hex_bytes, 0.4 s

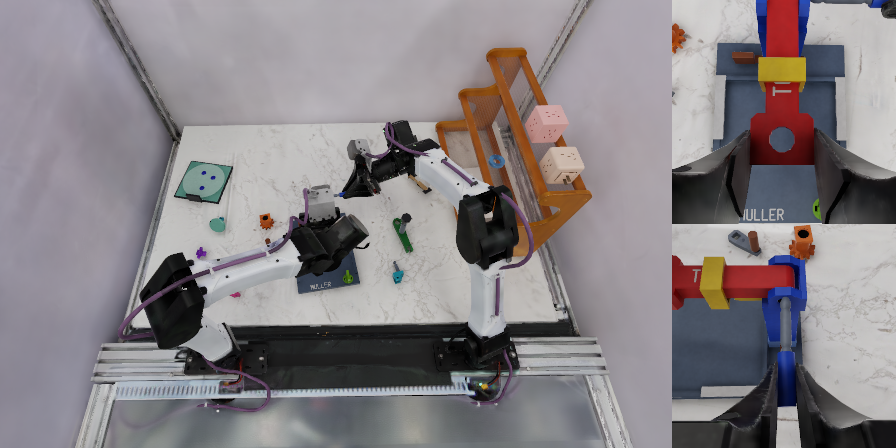R 19 799 559, -92 35 -15, -16 0 99, 12. L -45 806 444, -13 55 82, 98 -3 17, 41. Camera 953, -1 87 50, 100 1 0

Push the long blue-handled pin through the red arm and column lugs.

80B806811801808804FFF800800800800800800FFF
